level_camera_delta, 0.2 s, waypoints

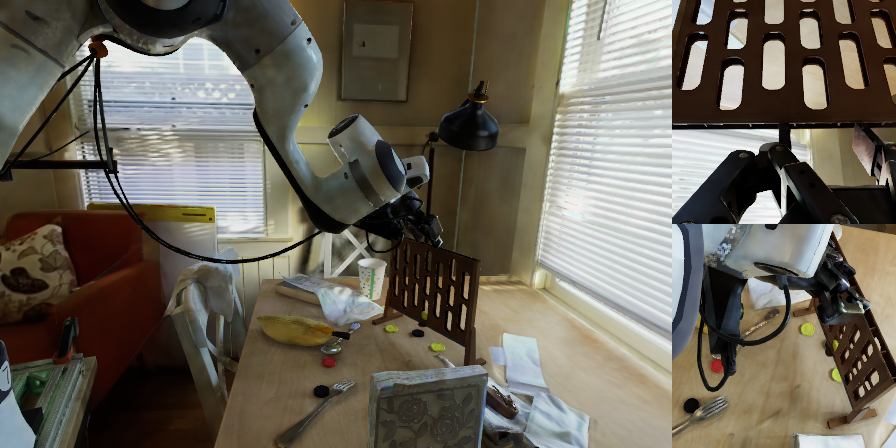R 214 226 829, 59 71 38, -54 0 84, 51. Camera 488, 0 23 97, 100 -2 0

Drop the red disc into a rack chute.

R490494493500500500501
